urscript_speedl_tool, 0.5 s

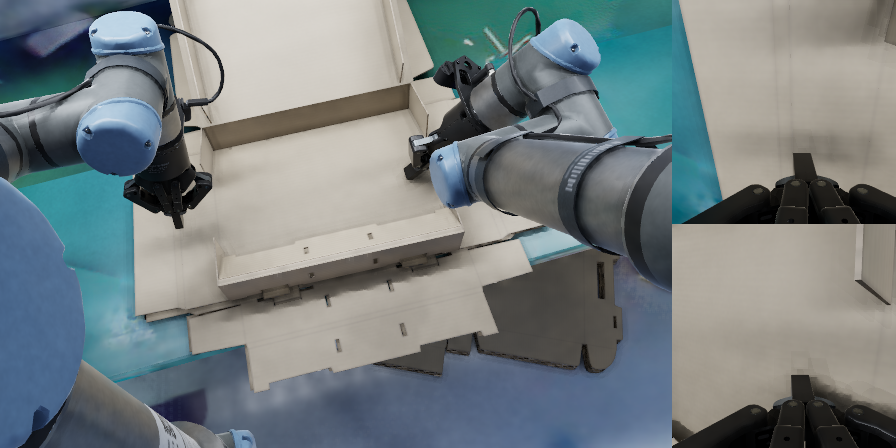R 65 725 468, -59 81 -2, 78 57 26, 0. L -306 693 378, -11 96 -25, 97 16 17, 0. Camera 752, -7 89 46, 100 8 0

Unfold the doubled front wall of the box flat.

speedl(in_tool([0.000, 0.000, 0.000, 0.00, 0.00, 0.00]), a=5) # right
rq_move(255) # right
speedl(in_tool([-0.027, 0.192, -0.042, -0.56, -0.51, 0.02]), a=5) # left
rq_move(255) # left
